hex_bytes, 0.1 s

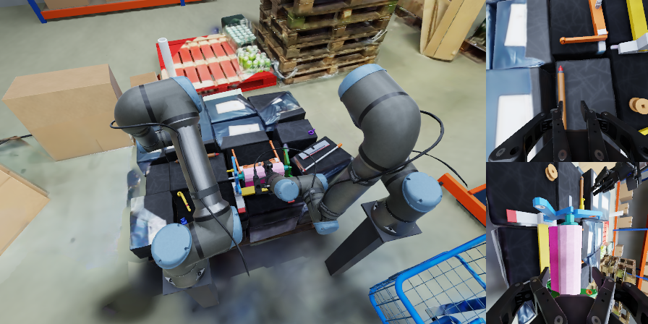R 99 940 640, -18 69 70, -15 -72 68, 87. L -270 1041 877, 26 96 9, 19 4 -98, 40. Camera 1146, -1 79 61, 100 1 0

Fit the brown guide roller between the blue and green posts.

8008008008008008000007E67DC81C7FA7BC7F989F
